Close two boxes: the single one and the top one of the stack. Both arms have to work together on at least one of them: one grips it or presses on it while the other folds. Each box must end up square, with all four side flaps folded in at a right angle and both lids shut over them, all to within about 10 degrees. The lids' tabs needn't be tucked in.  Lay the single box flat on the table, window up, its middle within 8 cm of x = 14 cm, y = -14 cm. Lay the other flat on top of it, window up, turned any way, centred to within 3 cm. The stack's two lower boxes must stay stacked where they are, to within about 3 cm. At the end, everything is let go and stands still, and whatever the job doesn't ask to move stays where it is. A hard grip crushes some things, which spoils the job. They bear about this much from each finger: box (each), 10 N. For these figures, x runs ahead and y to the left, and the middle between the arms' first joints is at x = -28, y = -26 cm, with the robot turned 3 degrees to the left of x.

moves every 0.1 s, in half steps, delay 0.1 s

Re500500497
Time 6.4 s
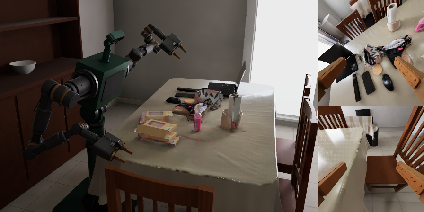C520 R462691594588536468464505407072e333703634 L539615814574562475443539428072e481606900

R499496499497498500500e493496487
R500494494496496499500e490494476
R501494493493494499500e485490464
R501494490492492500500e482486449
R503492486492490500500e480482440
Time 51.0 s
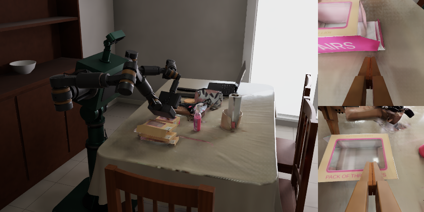C520 R512692716537570561586500449000e464594614 L503700749464571439414500552000e518646869

L488500489
L488500478
L487500476
L490500485
L498500484
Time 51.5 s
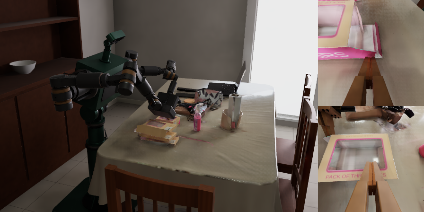C520 R512692716537570561586500449000e464594614 L499700746464571439414500551000e519647866

L504500482
L505500480
L504500482
L504500484
L503500489
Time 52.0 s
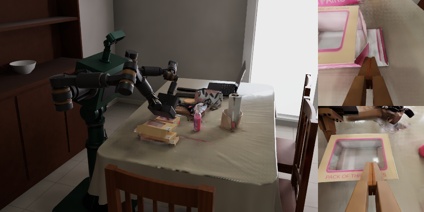C520 R512692716537570561586500449000e464594614 L500700741463571440414500551000e522647862

L504500493
L507500496
L506500500
L504500501
R500498500 L500498503
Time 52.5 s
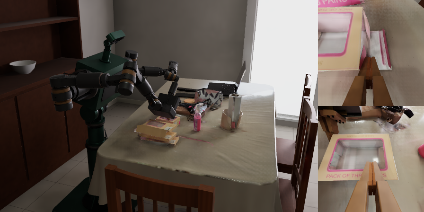C520 R513692716537570561586499448000e464594614 L501701740463571440414500551000e523647860

R501496501 L496496507
R503494500 L496496507
R500494500 L497496506
R500496500 L497496506
R500496500 L496498504
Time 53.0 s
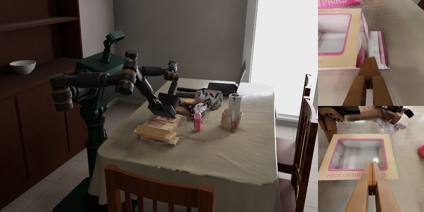C520 R513691716537570561586500449000e464594614 L500700741463571439414500551000e522646861

R500496500 L497498503
R503490500 L497488503
R506484500 L497478503
R506490500 L499486501
hold
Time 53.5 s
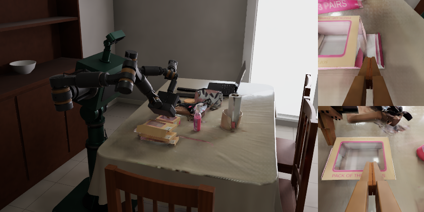C520 R512689716536570561586500449000e463593614 L499697742463570439414500551000e522645862

Le503490500
Le503490500
hold
hold
hold
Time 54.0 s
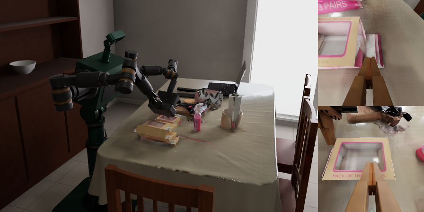C520 R513689716536570561586500449000e463593613 L499697742463571440414500551000e522644863

R511502497 L489500503
R523504494 L477498506
R527504492 L476498508
R525504491 L476500508
R525504491 L475500509
R527504492 L473500508
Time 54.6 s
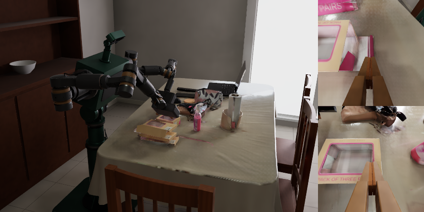C520 R518690714536570561586500449000e464596611 L494696744464571439414500551000e521644864

R515502495 L485500505
R504504496 L485504505
R497510494 L477510503
R496512493 L479516502
R497510494 L482520499
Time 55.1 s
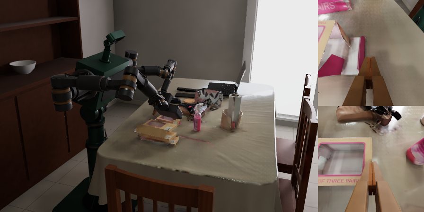C520 R522691712537570561586500448000e465599610 L489697745464571439414500551000e520645865

R503504494 L490516496
R510502493 L497510494
R513500493 L500508492
R515500493 L500508492
R510500496 L507500487
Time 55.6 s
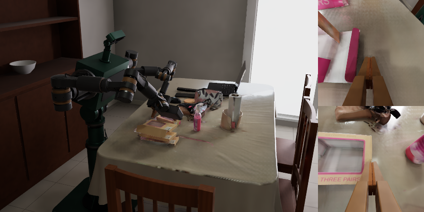C520 R523692711537570561586500449000e465601608 L487701744464571439414500551000e521647864

L515494481
R493502504 L517486486
R487502507 L515480490
R493500504 L511488494
R493500504 L513490493
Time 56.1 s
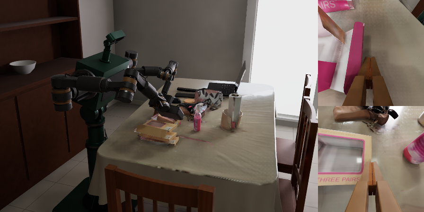C520 R523692711537570561586499448000e465601608 L490699740463571439414499551000e523646861

R489502506 L518488490
R490502504 L513492493
L514496491
L520498488
L522498485
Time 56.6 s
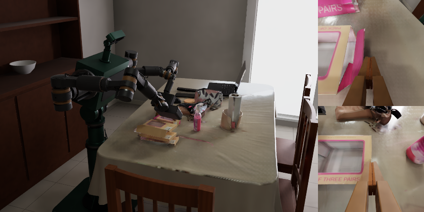C520 R522692712537570561586499448000e465600609 L494697738463571439414499551000e524645859

L521500487
L518502490
L511500494
L506500500
R501494501 L499496513
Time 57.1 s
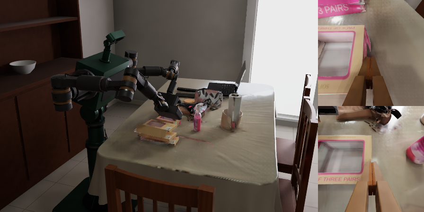C520 R522692712537570561586499448000e465600609 L498697736463571439414499551000e526644856

R501488501 L493490521
R500490500 L496492513
R499484499 L506490508
R494476497 L509484511
R493474496 L512482511
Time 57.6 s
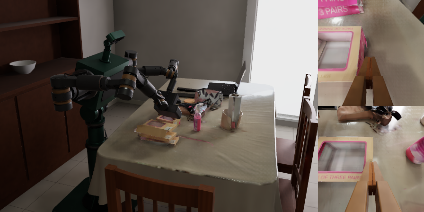C520 R521690712537570561586500449000e464598609 L498694739463571439414499552000e524643859

R493474496 L513482512
R494472494 L513482512
R496474496 L513484510
R494476497 L510484510
R494474497 L512482511
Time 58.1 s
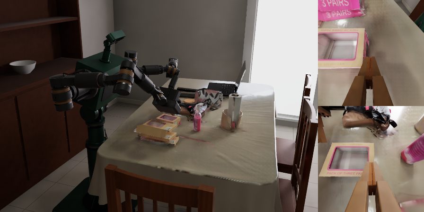C520 R519683711537570561586500449000e461591608 L501690742463571440414499552000e523641862

R494472494 L513482512
R494472494 L513482512
R493474496 L512482511
R494476497 L511482508
R499486499 L507490504
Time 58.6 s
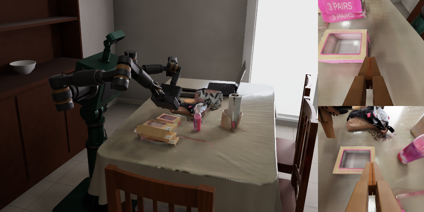C520 R517676710537570561586500449000e458586607 L504685745463571440414499552000e522639865

hold
hold
hold
R497510506 L503504500
R495520511 L506508500
R492524514500502500500 L507510498
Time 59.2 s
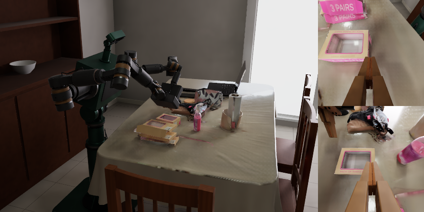C520 R517675710537570561586500448000e458585607 L505684745464571439414500552000e522639865

R492524514 L507510498
R490524513 L507510498
R492524511 L506510497
R493522513 L504510498500502500500
R496514510 L503506500
